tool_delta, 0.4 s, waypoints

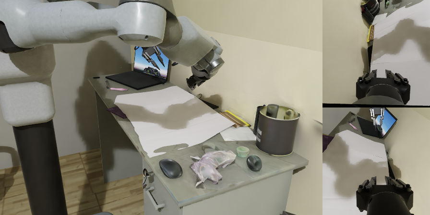R 136 348 1097, 0 61 80, 82 -45 35, 30. L -2 343 1425, 58 76 -29, -81 48 -35, 30. Camera 516, 0 37 93, 100 1 0

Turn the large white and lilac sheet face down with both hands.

R554437447505502506501 L541562438492501498501
